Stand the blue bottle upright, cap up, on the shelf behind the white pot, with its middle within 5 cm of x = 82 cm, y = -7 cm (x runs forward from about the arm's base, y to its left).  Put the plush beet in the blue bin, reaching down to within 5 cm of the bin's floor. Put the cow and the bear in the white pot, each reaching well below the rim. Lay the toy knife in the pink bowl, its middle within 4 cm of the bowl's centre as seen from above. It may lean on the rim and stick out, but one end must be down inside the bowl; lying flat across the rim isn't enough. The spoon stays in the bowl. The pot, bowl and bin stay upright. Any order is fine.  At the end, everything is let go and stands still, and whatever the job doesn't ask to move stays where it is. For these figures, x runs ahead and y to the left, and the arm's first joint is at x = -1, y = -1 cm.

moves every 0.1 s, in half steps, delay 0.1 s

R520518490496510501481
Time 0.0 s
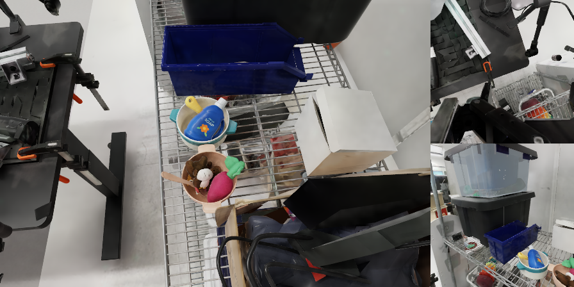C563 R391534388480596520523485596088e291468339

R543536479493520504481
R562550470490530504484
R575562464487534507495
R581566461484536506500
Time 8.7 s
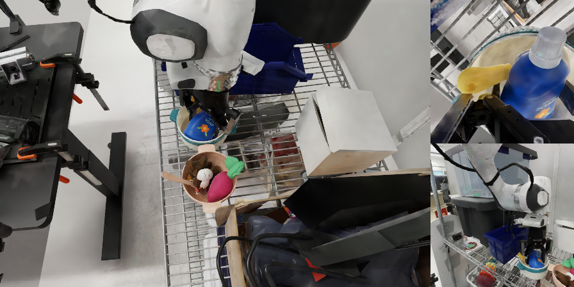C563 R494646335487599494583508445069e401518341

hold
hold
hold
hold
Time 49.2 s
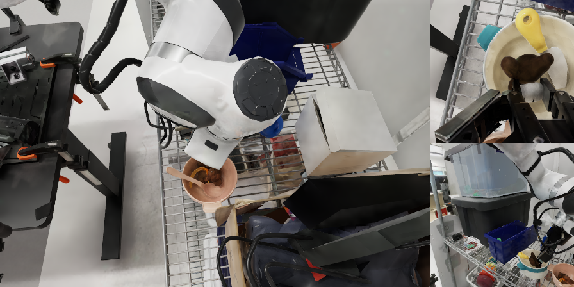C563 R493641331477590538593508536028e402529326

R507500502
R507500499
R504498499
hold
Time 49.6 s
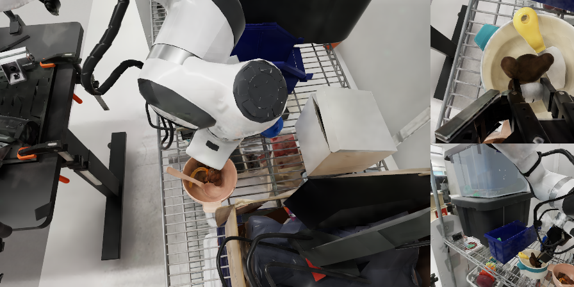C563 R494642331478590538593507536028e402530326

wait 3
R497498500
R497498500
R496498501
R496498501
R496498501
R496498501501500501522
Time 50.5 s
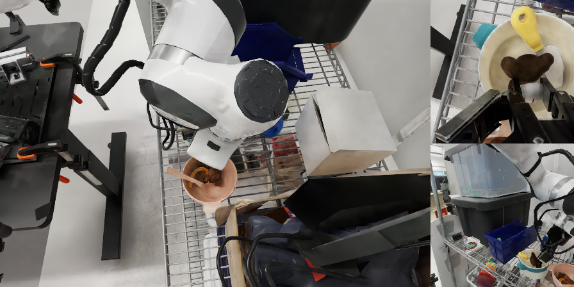C563 R494642331478590538593507536028e402530326

R497498500501500501522
R497498500501500501522
R499498499500500500513
R503468492
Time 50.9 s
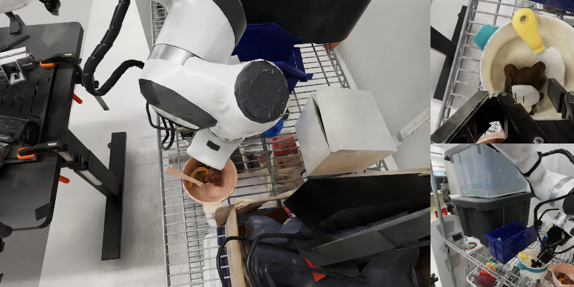C563 R494641331478590538593508536048e402530326

R509438486
R510412472499500499500
R510396461494500497500
R507432437486498491500
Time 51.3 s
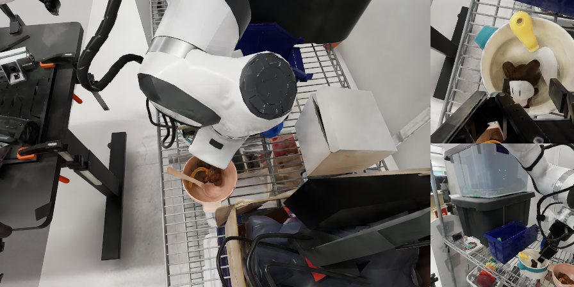C563 R496635329479590539593506536049e402528325

R500472424479494486500
R491508422477492486500
R485522443479492489500
R485526451481494491500
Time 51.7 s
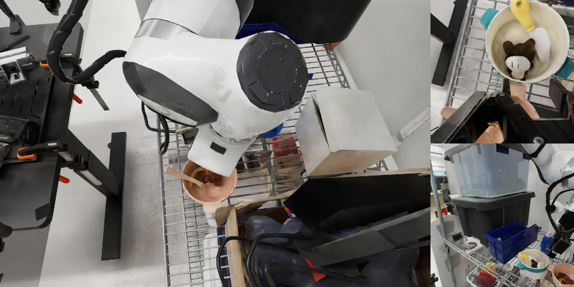C563 R498629320484593534593503536049e401523324

R488520457482494489500
R491516457482494489500
R488512460483492491500
R489508464485494492500
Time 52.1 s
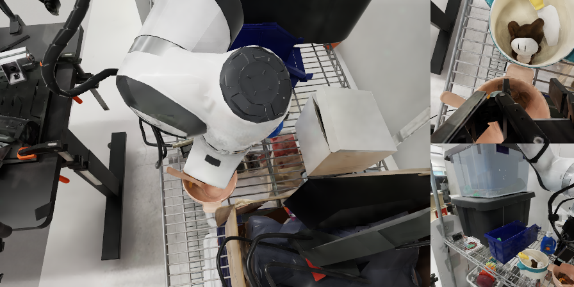C563 R498633315487595529593501537049e400522324

R489504470485494492500
R490504471485494492500
R488504473483494494500
R488504473485494495500
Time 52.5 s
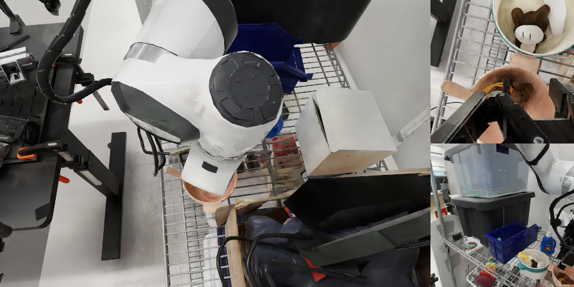C563 R498635312490596526592500538049e400521324

R488502475487494495500
R488498481487494495500
R489496485489494497500
R489494488490496498500
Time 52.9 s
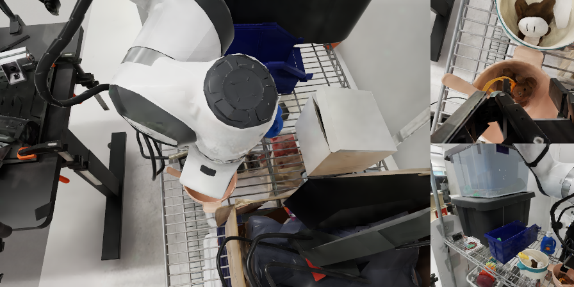C563 R498636310491597524592499539049e400521324

R491494490490496498500
R489494488490496498500
R488496492493496498500
R485500498
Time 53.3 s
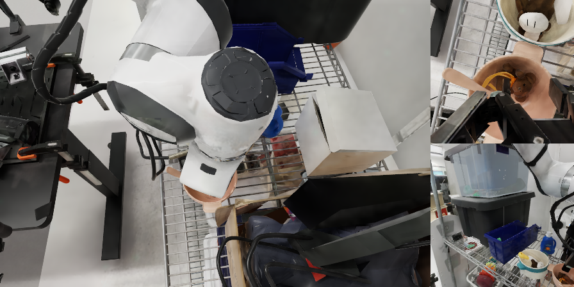C563 R499635309492597521592499540049e400520324

R486504499
R489508500
R494506500
R500504500
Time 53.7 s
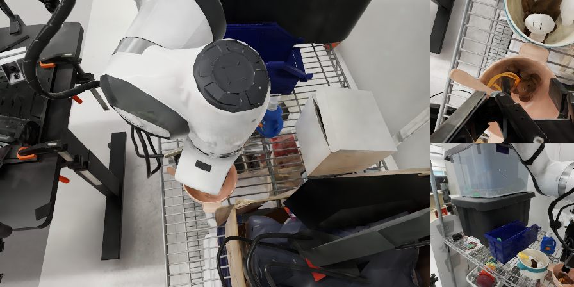C563 R497635308491598519591500541049e399517325

hold
R506500500
R506500500
R506500500
R506500500
R506500500
R506500500
R504500499
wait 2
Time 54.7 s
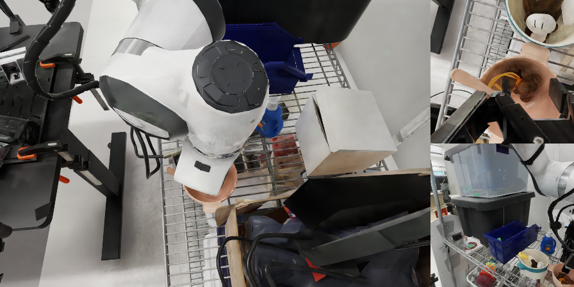C563 R497635308492598519591500541049e399517325

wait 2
R496504504492508497491
R490504507483514494491
R484522509479518492494
R472530514479516495500
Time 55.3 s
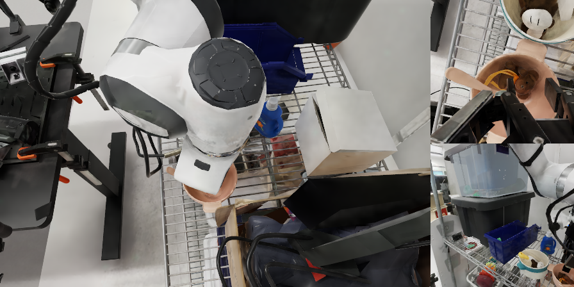C563 R498636308495598517592498538040e399517326

R468526513485512498500
R470524506489510500500
R473518500493508501500
R478514496496506501500
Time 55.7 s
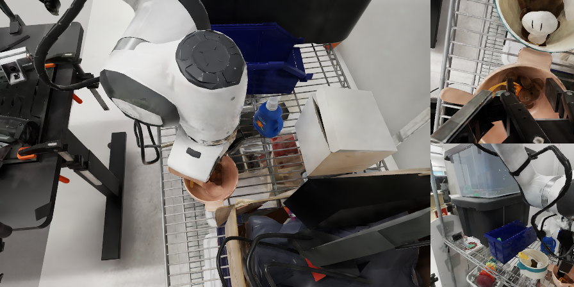C563 R497642311497599511594499535041e399516330

R480512496496504501500
R485514498496504501500
R486518499
R489520500
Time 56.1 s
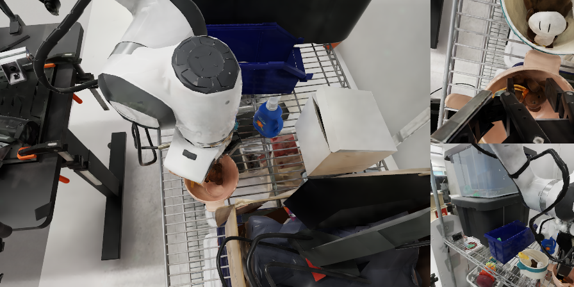C563 R495644310497599510594500534041e399516330

R489520500
R492516500
R493510501
R493506501
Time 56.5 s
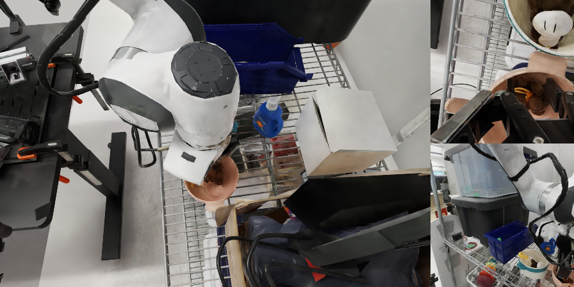C563 R494646310497599510594500534041e400517330

R494504500
R494504500
R493502501
R494502500
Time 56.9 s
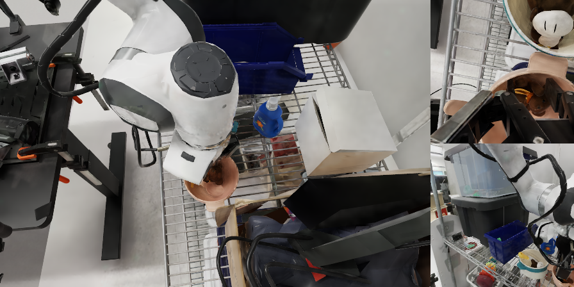C563 R494646310497599510594500533041e400517330

R494498500
R496496498
R496496498
R497494500
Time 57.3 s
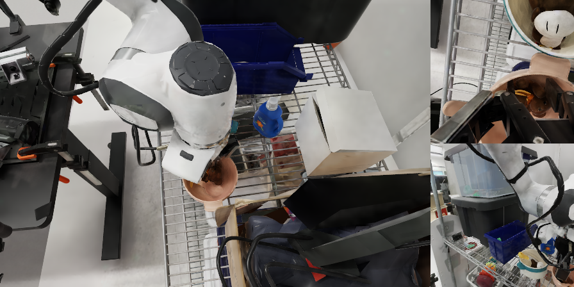C563 R494647310497600508595500533041e400517331

R497494500
R499494501
R499496501
hold
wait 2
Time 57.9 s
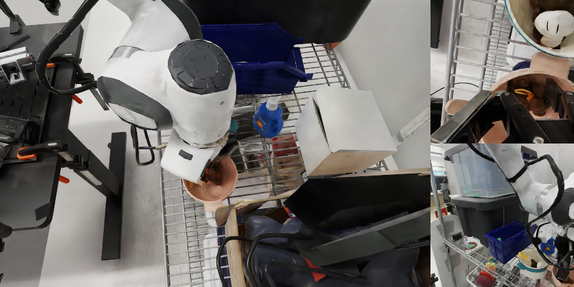C563 R494646310497600508595500533041e399516331

hold
R500500500500500500460
R500500500500500500460
R500500500500500500462
R500500500500500500469
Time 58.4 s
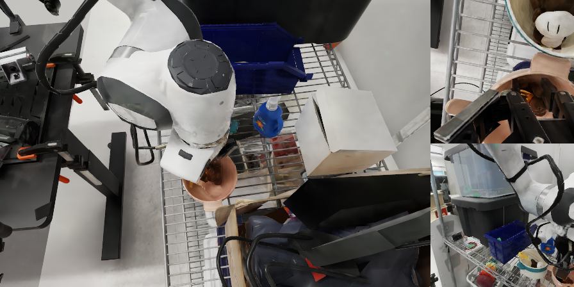C563 R494646310497600508595500533029e399516331

R500460500500500500472
R500422500500500500473
R501386507503502500473
R496362517507504505473
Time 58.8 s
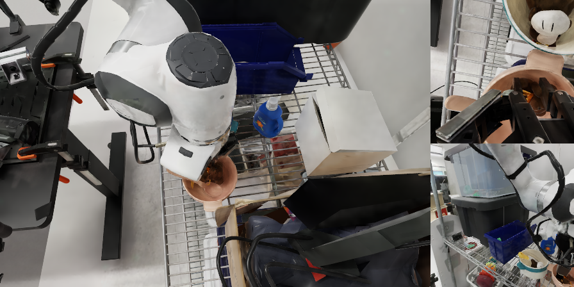C563 R495642310498600508594499533026e398513331

R494380544514510512490
R493406566520516519490
R497440573522518521490
R510474588527522524490
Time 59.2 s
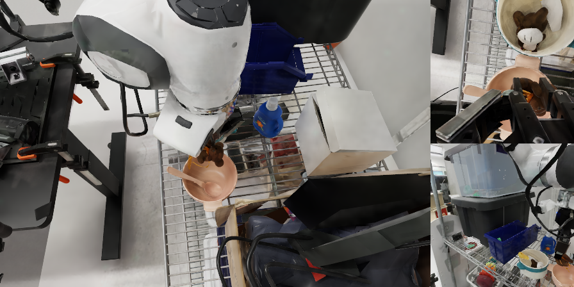C563 R494624315494599513596502528026e395505332

R519494591529522522490
R526506587527522521490
R529512561522516515490
R529518549519512512490
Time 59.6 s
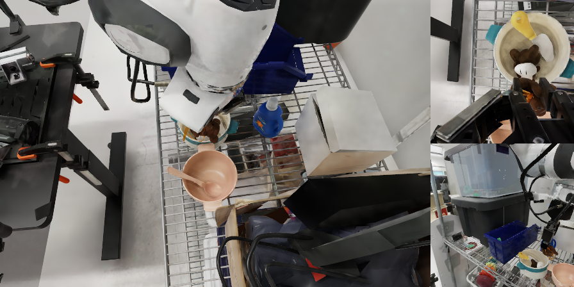C563 R494620327485596523598510519026e396507333

R528518545519512512490
R526516544521512511490
R527514541519510509490
R525512536518510508490
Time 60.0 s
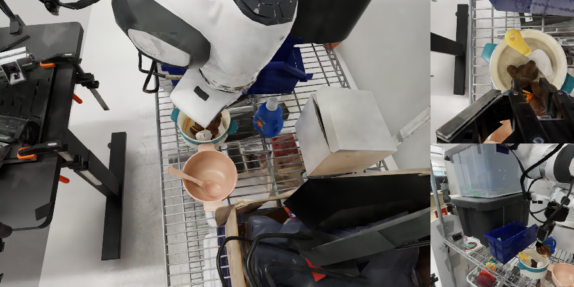C563 R495622332481594528598515515026e398513333

R524510532517508506490
R523508531517508506490
R523508531517508506490
R521506532517508506490
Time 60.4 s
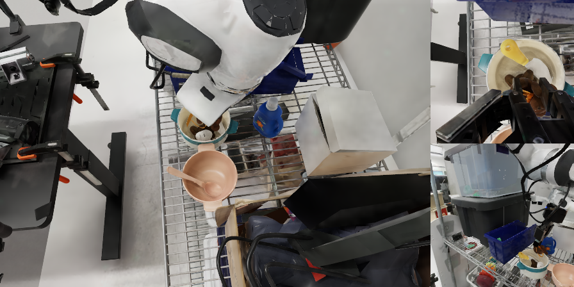C563 R496624335479592532598518513026e400517332

R520506525515506505490
R518504519513504502490
R516502515511504500490
R515500513511504500490
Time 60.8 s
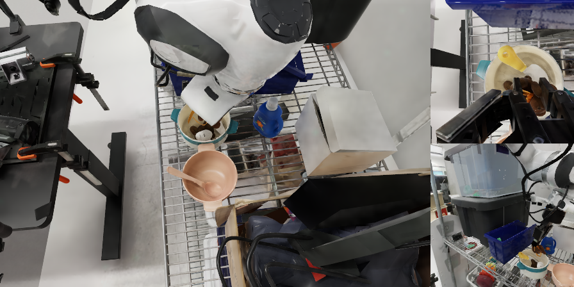C563 R496625337478592534597520511026e401520332

R515498513511504500490
R515498513511504500490
R517498509510502499490
R515496505507502499490
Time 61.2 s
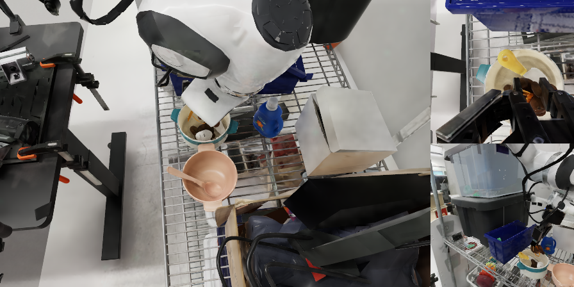C563 R496625339477590537597520511026e401521331

R515492502
R511492500
R507492502
R501496501
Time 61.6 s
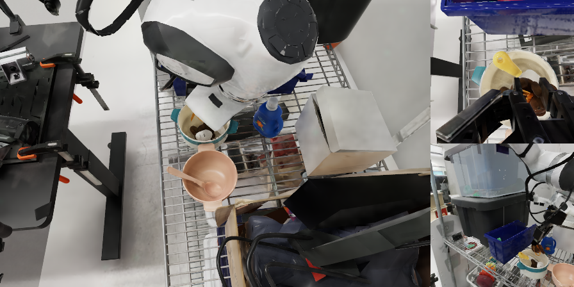C563 R498625339478589539598520510026e402524330

hold
R496502501
R496502501
R496502501
R496502501
R497500500
R497500500
R496500498
R496500498
R497500497
hold
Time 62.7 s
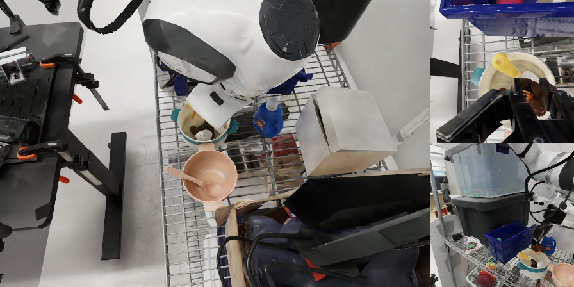C563 R499625339478589539598520510026e402525330

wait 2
R497518497
R497534497
R497540497
R500546497
R503546497
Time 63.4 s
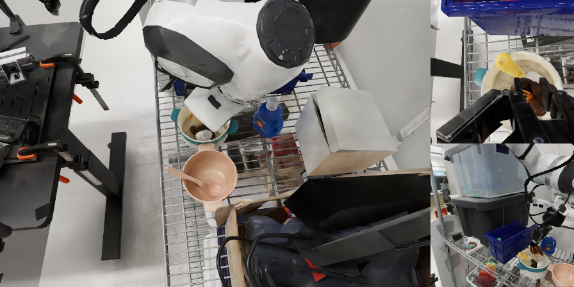C563 R497627340476589540597521510026e402525330

R503542497
R504536499497498494490
R504532499499498493490
R506530497499496493490
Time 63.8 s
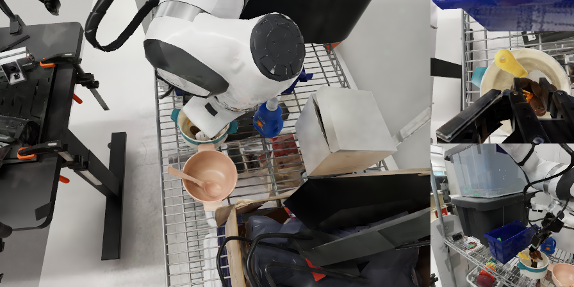C563 R496632339476589539597522509026e402526330

R506528497500496494490
R506528497500496494490
R507524496500496494490
R509520498500498494490
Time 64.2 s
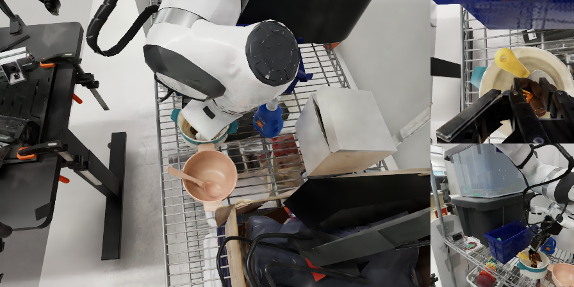C563 R495635340476589539597522510026e402527331

R510514496500498494490
R511512498499498493490
R511510498499498493490
R511510498500498494490
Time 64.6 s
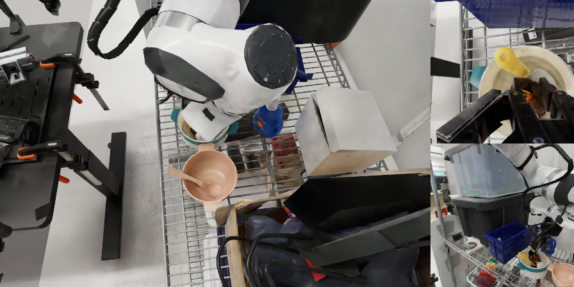C563 R495636339476589539597522509026e402527331

R507508499
R506506500
R506504500
R504502502
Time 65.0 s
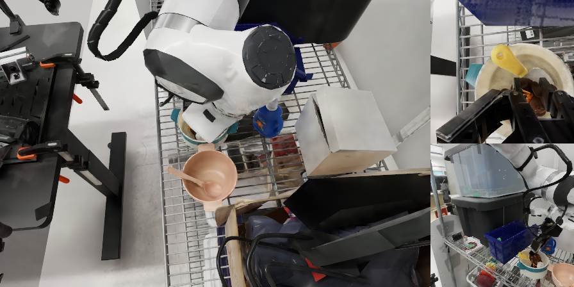C563 R495637339478590538597520510026e403527331

hold
hold
hold
hold
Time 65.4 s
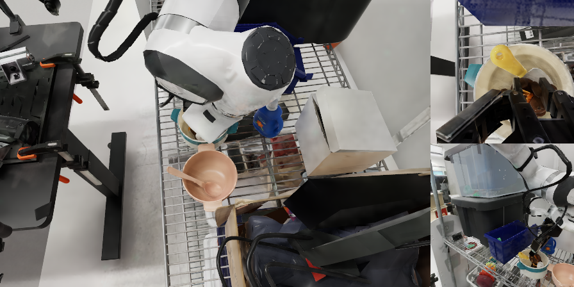C563 R496637339478589539598520510026e403527331

hold
R501500499500500500516
R501500499500500500516
R501500499500500500516
R501500499500500500509
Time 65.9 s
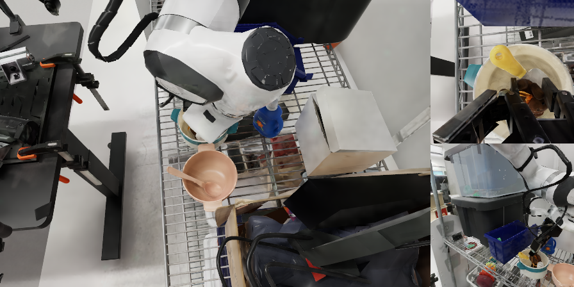C563 R496637339478589539598519510038e403528331

R506462492
R509424483
R502412487502486490500
R487412495506474483500
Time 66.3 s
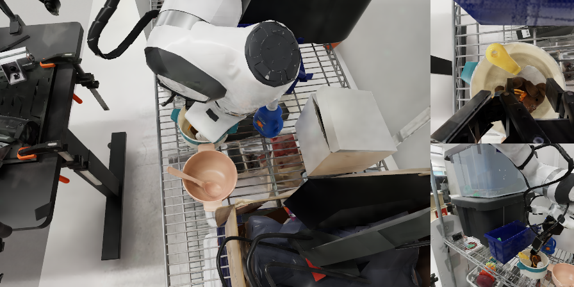C563 R498634338480590538598517511042e402527330

R471432504508462476500
R459454508508458473500
R451472515508458471500
R448480520508456471500
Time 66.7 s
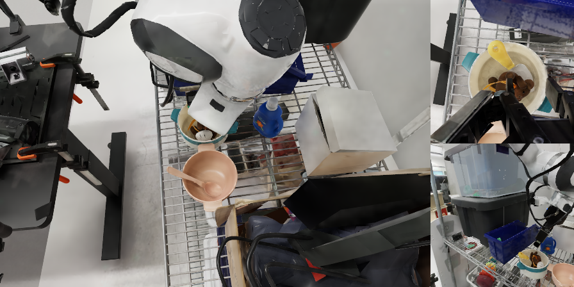C563 R500625337486592537595502530042e400517331

R445484523507456469500
R445486523507454469500
R445492523506454468500
R445498523506454468500
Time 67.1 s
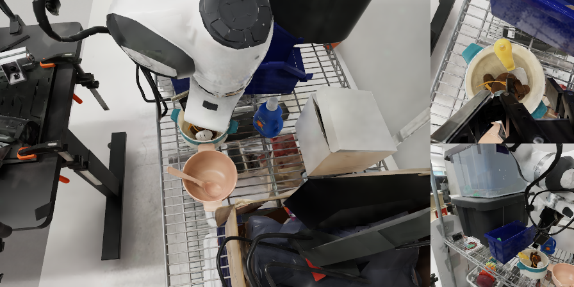C563 R498625339493592537587488548042e397510331

R445502523504456469500
R448502523503462473500
R452500522502466476500
R455498522502470479500
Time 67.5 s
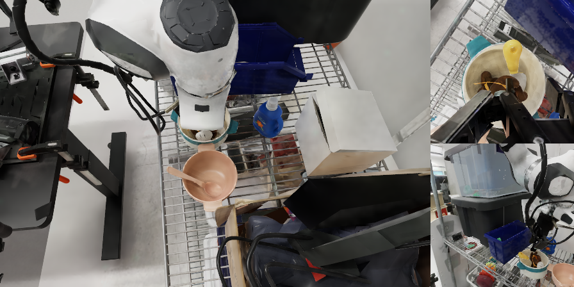C563 R495629340500593537571473566042e394505329

R457496521501470480500
R458496519501472480500
R461494520501476483500
R465488518500482489500
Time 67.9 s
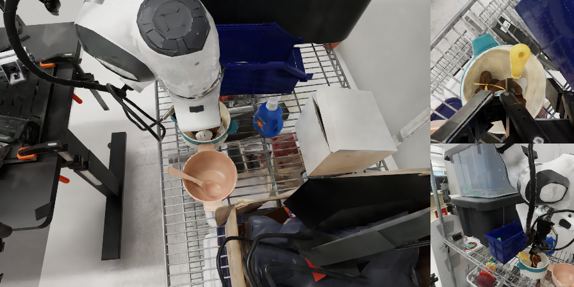C563 R493631341504593538560468573042e393503328

R468484516500488494500
R472482514500494497500
R474482513
R474482513
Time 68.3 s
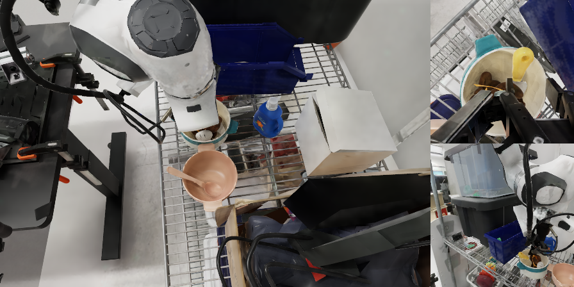C563 R492631342505593538555466576042e392502328

R474484513
R474486513
R476494509
R480502502
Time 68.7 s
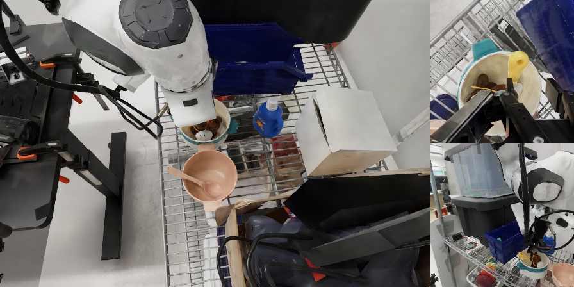C563 R491629343506592538554465576042e391500328

R489506500
R496508498
R503506497
R506504497
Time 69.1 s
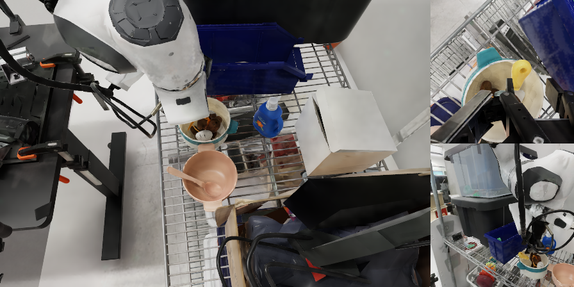C563 R488629344505592538554465576042e390498328

R507502499
R507502499
R507502499
R507502499
R507502499
R506502500
R506504500
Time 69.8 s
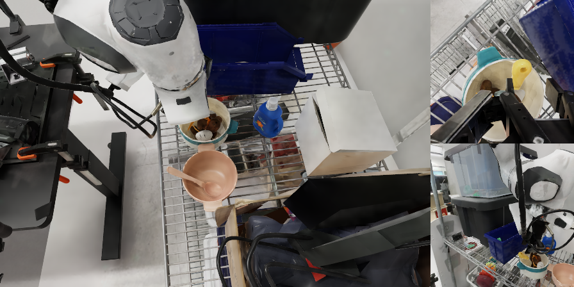C563 R488628343505592538554466577042e390498328

R503504500
R501506501
R501504501
hold
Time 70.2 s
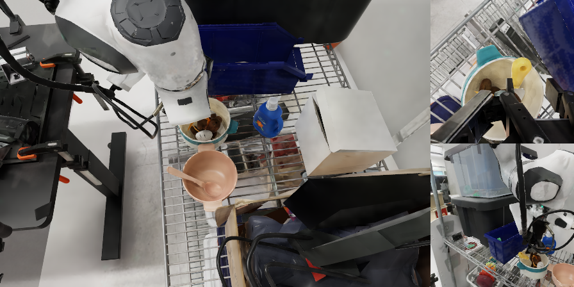C563 R489629343505592538554466577042e390498327

hold
hold
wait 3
R495516507501506501494
R495530513501510501494
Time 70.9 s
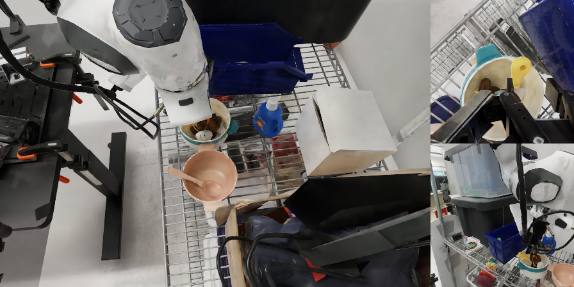C563 R489629343505592538554465577041e391499327

R494532514500510500500
R495536515500508500500
R494534514
R494530514
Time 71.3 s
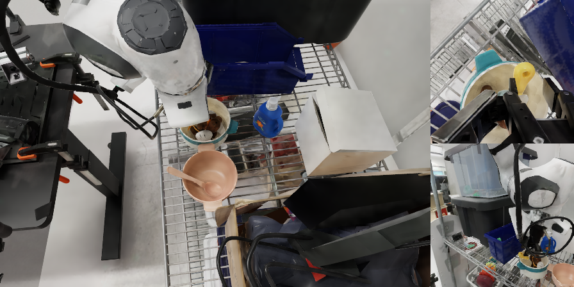C563 R488633345505592538557466575036e392501327

R495524510
R495522510
R495520510
R495518510
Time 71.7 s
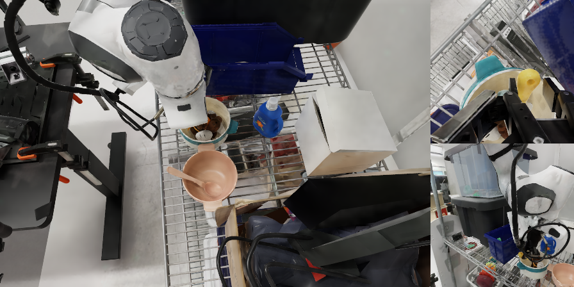C563 R488637346504592538557467575036e393503328

R495518510
R495514507
R497508506
R497504503
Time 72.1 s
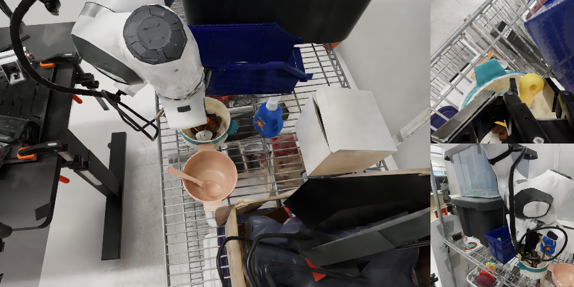C563 R487639347504592538557467575036e394504328

hold
hold
hold
R497500503
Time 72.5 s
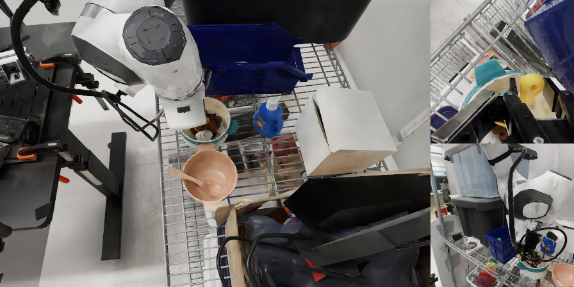C563 R487640347505592538558466574036e394504328

R494500503
R496498501
R494496500
R494496497
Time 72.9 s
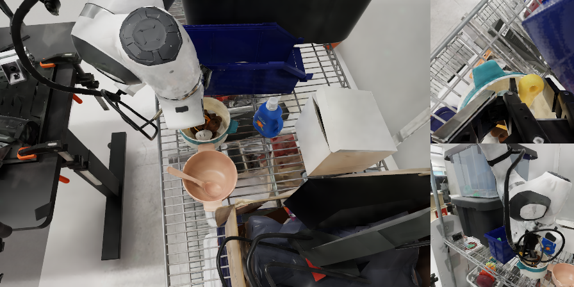C563 R488640348507592538559466573036e394504328

R493496498
R496498498
R497498497
hold
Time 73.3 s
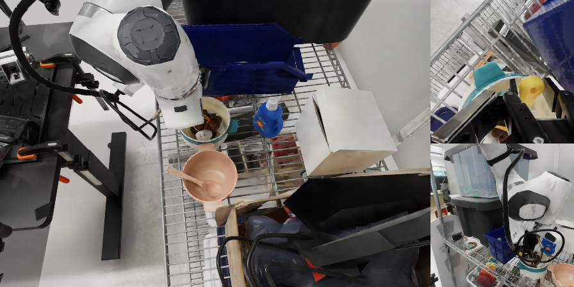C563 R487640348506592538558466574036e393503328

hold
hold
hold
hold
hold
